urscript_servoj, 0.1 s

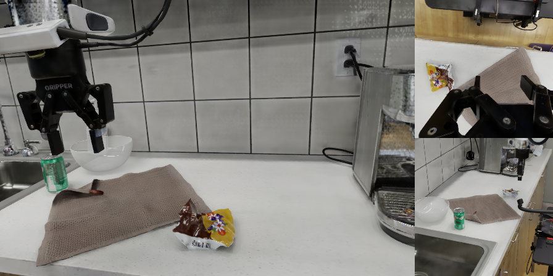R joints 0 -36 -6 -159 -8 124 -8, 337 -46 205, 1 -5 -100, -8 100 -5, 68. Camera -25 -343 322, 94 22 -26, 21 -98 -6
servoj([-0.0003, -0.6357, -0.1090, -2.7791, -0.1331, 2.1656, -0.1414])
rq_move(58)

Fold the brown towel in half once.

servoj([0.0787, -0.5198, -0.0950, -2.7802, -0.0962, 2.2852, -0.1878])
rq_move(74)
